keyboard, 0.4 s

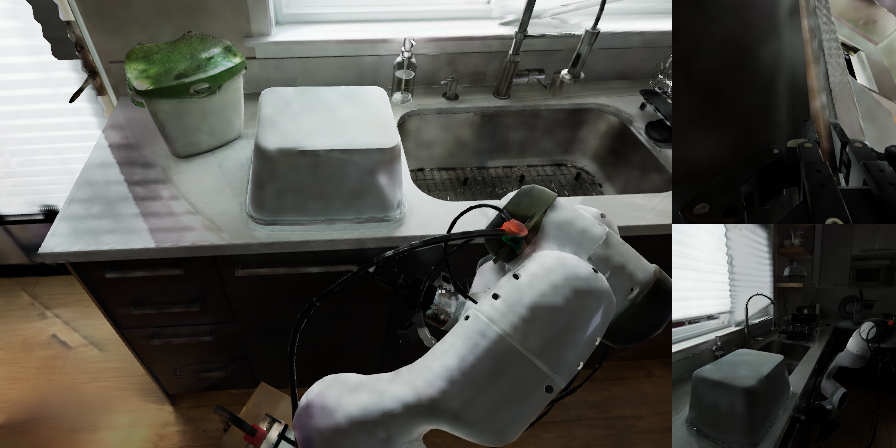R 62 780 599, -89 -25 39, 3 -86 -50, 15. Camera 705, 0 73 68, 100 0 0

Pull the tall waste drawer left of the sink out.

> d4 s72 x15
